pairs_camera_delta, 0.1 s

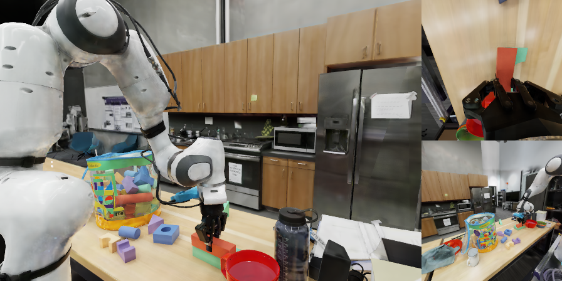R 6 330 747, 2 99 14, 62 -13 78, 32. Camera 490, -3 -99 -14

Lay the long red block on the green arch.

position x=+4 y=+2 z=+3 rotation rx=-0.3 ry=+0.1 rz=-0.1 grip=-32
